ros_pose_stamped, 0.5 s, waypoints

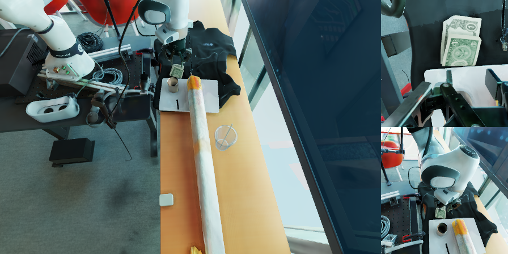R 484 -24 121, -6 5 -100, 98 -17 -7, 47. Camera 511 -707 763, 3 45 -89, 100 -6 0
pose: {position: {x: 0.4841, y: -0.0236, z: 0.1207}, orientation: {x: -0.765, y: -0.643, z: 0.007, w: 0.041}}
gripper: {position: 0.0467}

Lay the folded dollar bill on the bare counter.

pose: {position: {x: 0.4839, y: 0.0014, z: 0.1018}, orientation: {x: -0.797, y: -0.599, z: 0.009, w: 0.079}}
gripper: {position: 0.0460}
